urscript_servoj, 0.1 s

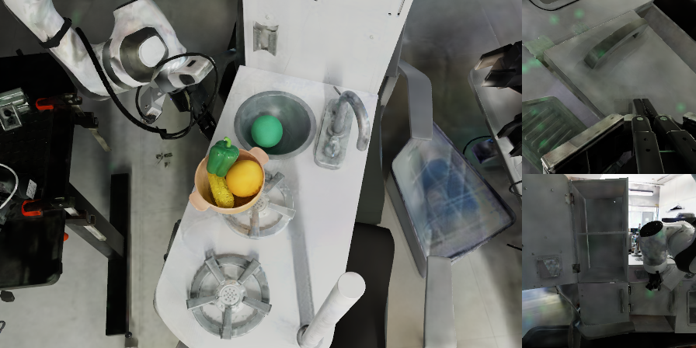R joints 26 52 -24 -104 -59 165 52, 689 9 150, 41 -44 -80, -17 82 -54, 0. Camera 739 -531 1038, 4 46 -89, 100 -7 0
servoj([0.4545, 0.9120, -0.4200, -1.8181, -1.0320, 2.8739, 0.9148])
rq_move(255)

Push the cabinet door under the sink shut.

servoj([0.4507, 0.9357, -0.4172, -1.7894, -1.0269, 2.8649, 0.8951])
